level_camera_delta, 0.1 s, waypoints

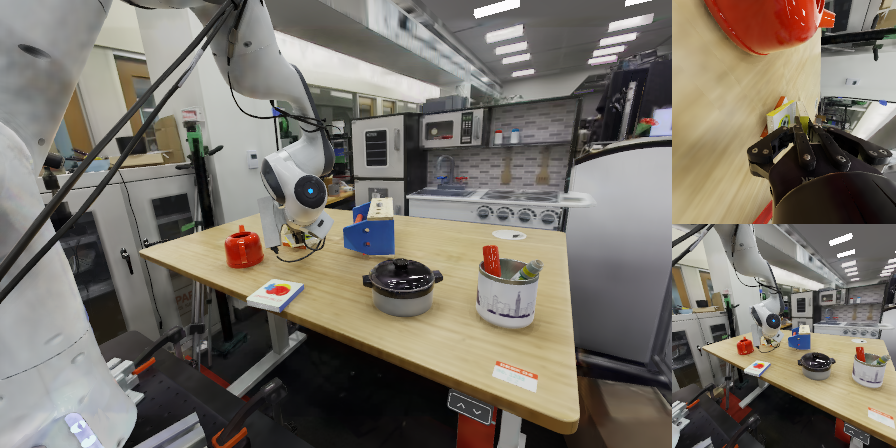R -158 263 879, -29 47 83, -15 -88 45, 14. Camera 331, -2 28 96, 100 8 0

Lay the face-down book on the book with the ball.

R499495497500500500486
